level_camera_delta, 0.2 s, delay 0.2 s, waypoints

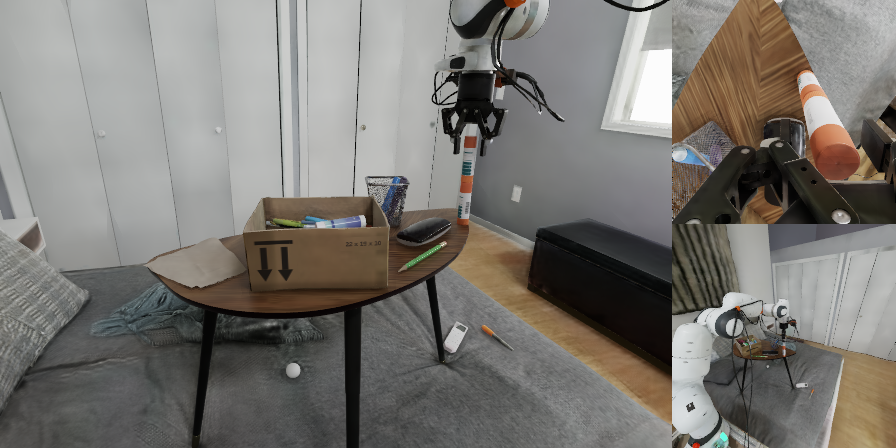R 303 126 890, 0 100 0, 79 0 -62, 56. Camera 300, 0 32 95, 100 1 0

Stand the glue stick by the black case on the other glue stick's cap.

R516425482500500500532
